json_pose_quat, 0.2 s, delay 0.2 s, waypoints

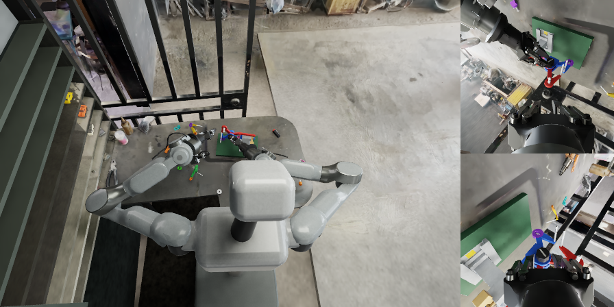R 567 17 129, 77 46 -45, 8 63 78, 38. L 516 109 273, 73 -44 -53, 8 82 -57, 25. Camera -184 39 1283, 49 -1 -87, -2 -100 0
{"right": {"position": [0.567, 0.017, 0.129], "rotation": [0.368, 0.214, 0.823, 0.376], "gripper": 0.038}, "left": {"position": [0.516, 0.109, 0.273], "rotation": [0.392, -0.086, 0.869, -0.289], "gripper": 0.025}}

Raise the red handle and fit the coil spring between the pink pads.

{"right": {"position": [0.561, 0.013, 0.133], "rotation": [0.367, 0.215, 0.823, 0.376], "gripper": 0.040}, "left": {"position": [0.521, 0.103, 0.263], "rotation": [0.387, -0.086, 0.872, -0.288]}}
